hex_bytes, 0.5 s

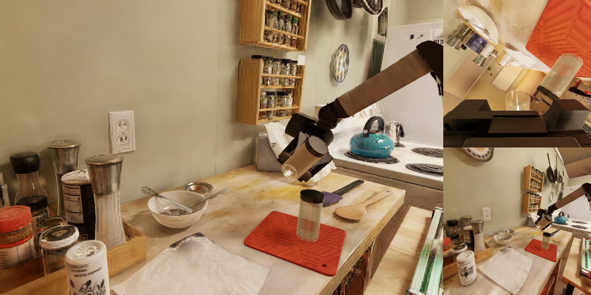R 182 156 561, -62 29 -73, 72 59 -37, 44. Camera 336, 1 23 97, 100 -3 0

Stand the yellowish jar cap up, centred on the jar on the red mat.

7B489984E78F6C4B98FFF
